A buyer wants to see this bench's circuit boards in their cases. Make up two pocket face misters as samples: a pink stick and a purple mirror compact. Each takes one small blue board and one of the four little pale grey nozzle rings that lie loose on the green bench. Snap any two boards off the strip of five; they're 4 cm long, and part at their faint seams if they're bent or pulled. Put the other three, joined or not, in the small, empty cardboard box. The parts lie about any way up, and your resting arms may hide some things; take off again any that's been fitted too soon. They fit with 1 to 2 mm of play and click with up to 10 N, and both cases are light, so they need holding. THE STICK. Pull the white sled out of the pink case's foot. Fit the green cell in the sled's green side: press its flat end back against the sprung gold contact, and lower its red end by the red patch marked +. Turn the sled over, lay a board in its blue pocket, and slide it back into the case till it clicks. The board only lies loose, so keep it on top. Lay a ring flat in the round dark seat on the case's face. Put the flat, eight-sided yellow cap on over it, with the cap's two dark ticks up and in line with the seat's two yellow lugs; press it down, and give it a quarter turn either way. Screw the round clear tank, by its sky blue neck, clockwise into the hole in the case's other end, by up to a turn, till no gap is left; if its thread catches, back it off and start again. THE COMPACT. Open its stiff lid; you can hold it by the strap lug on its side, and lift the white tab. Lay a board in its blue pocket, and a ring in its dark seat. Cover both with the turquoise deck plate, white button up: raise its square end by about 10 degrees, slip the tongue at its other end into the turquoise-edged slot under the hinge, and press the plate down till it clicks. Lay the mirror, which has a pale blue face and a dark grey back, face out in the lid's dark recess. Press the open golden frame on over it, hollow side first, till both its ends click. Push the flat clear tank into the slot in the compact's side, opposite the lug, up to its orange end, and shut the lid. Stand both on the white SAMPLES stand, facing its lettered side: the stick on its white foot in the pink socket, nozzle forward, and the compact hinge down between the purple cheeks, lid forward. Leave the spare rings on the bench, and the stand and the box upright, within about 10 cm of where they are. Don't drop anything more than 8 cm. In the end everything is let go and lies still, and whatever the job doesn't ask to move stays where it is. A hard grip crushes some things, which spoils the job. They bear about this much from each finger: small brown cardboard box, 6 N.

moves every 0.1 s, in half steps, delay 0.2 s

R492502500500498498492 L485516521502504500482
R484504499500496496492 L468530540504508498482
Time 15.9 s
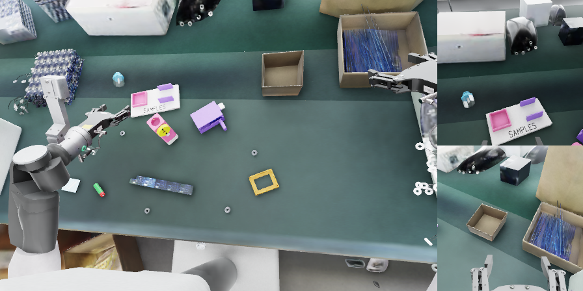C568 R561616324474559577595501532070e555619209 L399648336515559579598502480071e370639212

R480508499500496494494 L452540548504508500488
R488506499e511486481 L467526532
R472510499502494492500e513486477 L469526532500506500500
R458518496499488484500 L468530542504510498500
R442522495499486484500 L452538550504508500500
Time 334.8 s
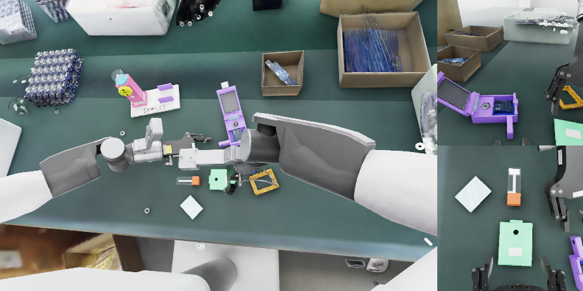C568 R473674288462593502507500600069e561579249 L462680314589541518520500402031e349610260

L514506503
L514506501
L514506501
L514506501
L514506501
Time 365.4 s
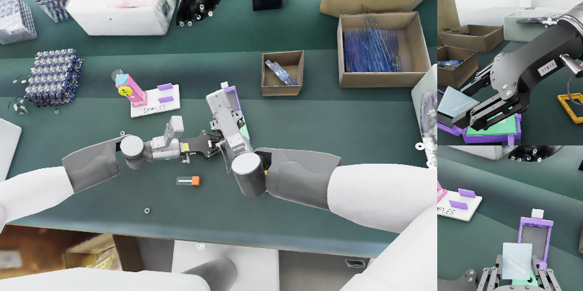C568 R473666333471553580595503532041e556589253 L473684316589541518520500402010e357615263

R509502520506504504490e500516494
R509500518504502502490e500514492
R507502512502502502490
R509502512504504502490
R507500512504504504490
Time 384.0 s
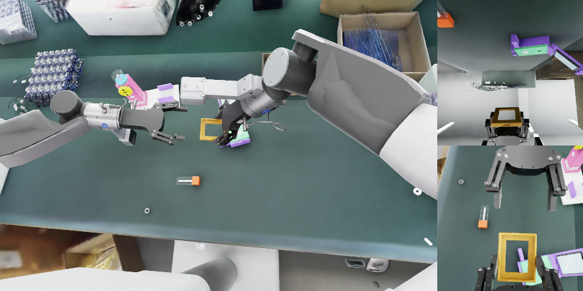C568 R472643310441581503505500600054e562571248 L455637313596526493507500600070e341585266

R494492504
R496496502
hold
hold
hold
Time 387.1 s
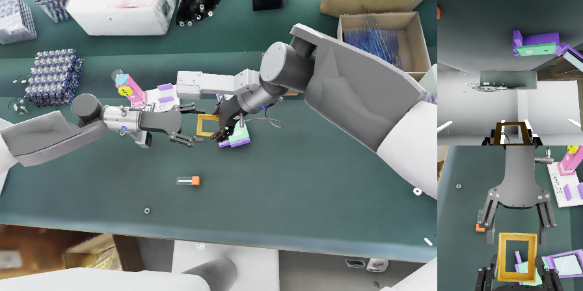C568 R471641312440580504507500600054e562572249 L465640312596526494506501600066e346588271

L500500500500500500489
L500500500500500500489
L500500500500500500489
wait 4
R500500500500500502516
R500500500500500502516
R502500500500502500512
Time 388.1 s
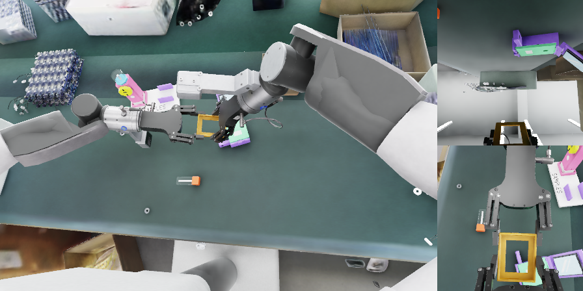C568 R471641312440580504507500600056e562572249 L465640312596526494506501600055e346588271

hold
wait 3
R500498498
R502496500
R512484499
R522470499
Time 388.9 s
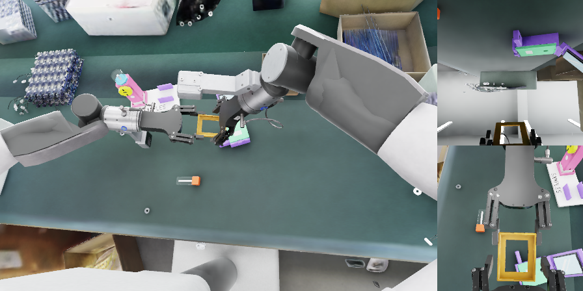C568 R471641312440580504507500600069e562572248 L465640312596526494506501600055e346588271

R526464503
R524466503
R522472503
R514482501
R508484502500500494500 L500500500460490502490
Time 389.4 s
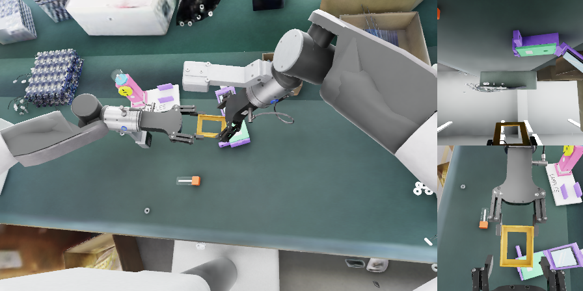C568 R476634311440580504507501600069e564570245 L465640312596526494506501600055e346589271

R504484502500498490500 L500500500426480506490
R500486504 L500500500450488504490
R496492504500500494500 L500498498452488502490
R492498502500500490500 L500500500430480503490
R492498502500500492500 L500502500448486505490
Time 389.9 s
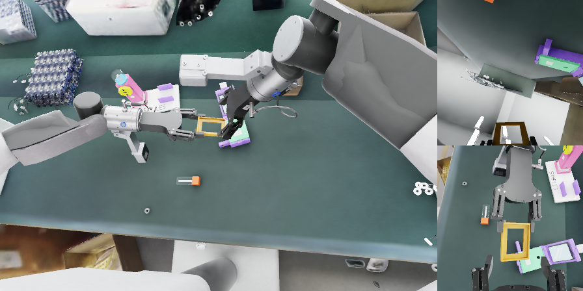C568 R477631311443582503507501600069e564568246 L465640312596526493496539592055e346589271

R492496500500500492500 L498502502446486505490
R492496500500500490500 L500498502424480506490
R492498500500498492500 L500502500448486505490
R494500500 L500502500446486503490
R496500502500500494500 L500500500422478504490
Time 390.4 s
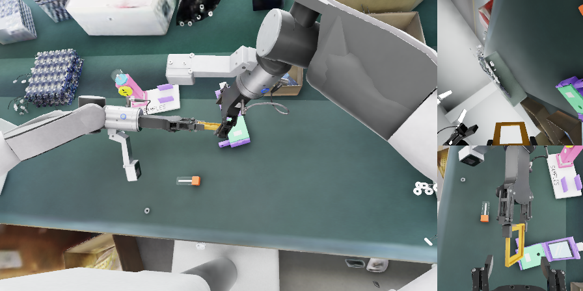C568 R476630311449586502507501600069e562566249 L465640312596526493481582553055e347590270

R500500504 L500502500412478506490
L498502498412478506490
R502500504 L498504500412478508490e496504496
L498504496412478508490e496500496
L500500496412476504490
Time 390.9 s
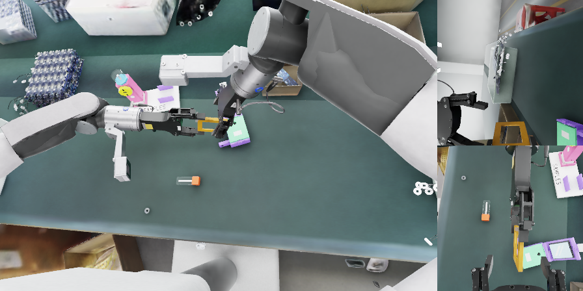C568 R475630311452588502506502600069e560565251 L465640312597525494474594479055e347591270

L498504494410478506490
L498504496410478508490
L498502498412478508490
L498502496412478506490
L498502496412478506490e491512488
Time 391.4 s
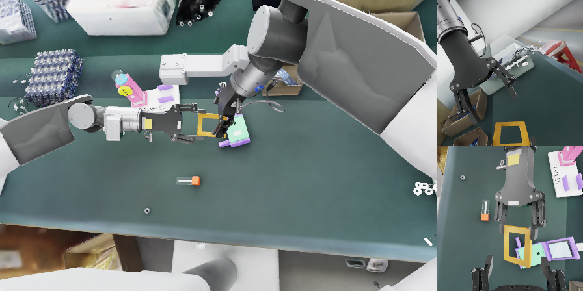C568 R475630311452588502507501600069e560565251 L465640312597525494483544412055e346589270

L498502496450488504490e493512488
L500498498488498499490
hold
hold
hold
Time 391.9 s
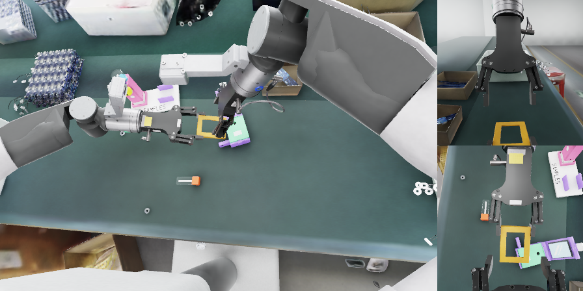C568 R475630312452588502507501600069e560565251 L465640312596526493493499400055e345590269

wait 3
R496508498
R494514498
R486528497
R482536497498500502500
R484530493
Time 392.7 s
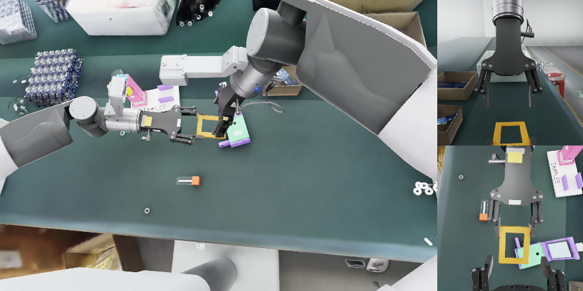C568 R474631312452588503507501600069e560566251 L465640312596525493493498400055e345590269

R488524495
R486520497
R488520497
R490516498
R494512498
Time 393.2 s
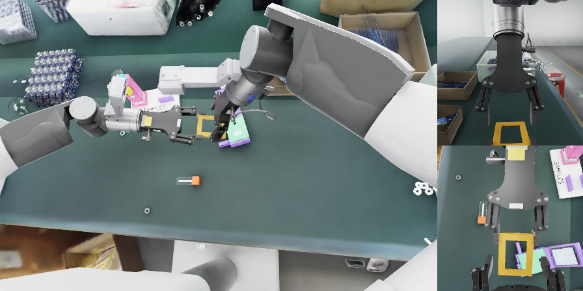C568 R471638312452588502507501600069e559568253 L465640312596525493493498400055e345590269

R494510498
R492512498
R492512496
R494510496
R494506496
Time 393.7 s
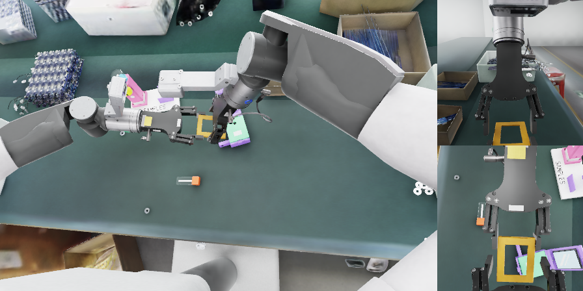C568 R470640312452588502507501600069e558569254 L465640312596525493493498400055e345590269

R496504498
R498502498
hold
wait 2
R498502498498500502474
R498502498498500502474
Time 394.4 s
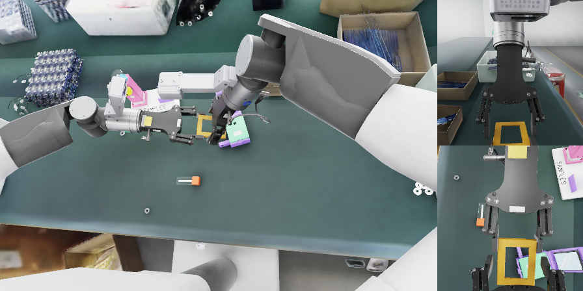C568 R469641312452588502507502600069e558570255 L465640312596525493493498400055e345590269

R500500500500500502483
R500500500500500500489
R500500500500500500489
R500500500500500500489
hold
